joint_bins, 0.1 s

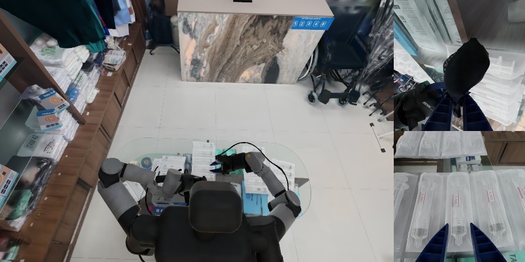R joints -39 -45 30 -83 84 -67 21, 406 -63 16, 4 77 -64, 100 -5 0, 29. L joints -84 65 -89 -141 -144 -46 -16, 305 -8 85, 34 -55 -76, 29 83 -47, 11. Camera -83 31 1227, 53 0 -85, 3 -100 1

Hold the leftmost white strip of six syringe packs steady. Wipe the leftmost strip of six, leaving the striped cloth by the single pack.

128 128 128 128 128 128 128 53 130 126 126 136 127 133 131 0
